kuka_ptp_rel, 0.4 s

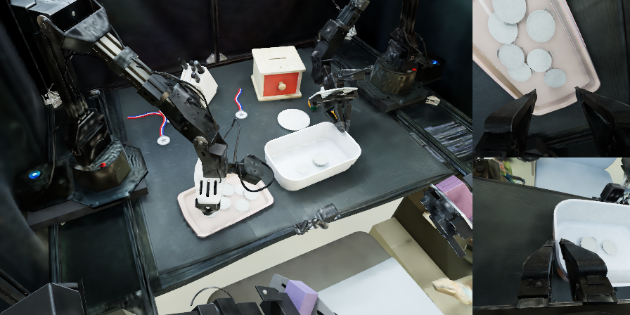R joints -10 12 46 71 65 -160, -144 -167 72, -86 8 -51, -3 98 20, 5. L joints -44 3 38 0 49 -20, -197 254 47, 1 0 -100, -91 41 -1, 53. Camera -635 377 680, 62 -28 -73, -41 -91 0

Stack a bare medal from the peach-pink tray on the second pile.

R: GRIP(0.9)
L: PTP_REL {A1 0.01, A2 0.54, A3 -0.15, A4 0.00, A5 -0.24, A6 -0.03}
L: GRIP(53.3)
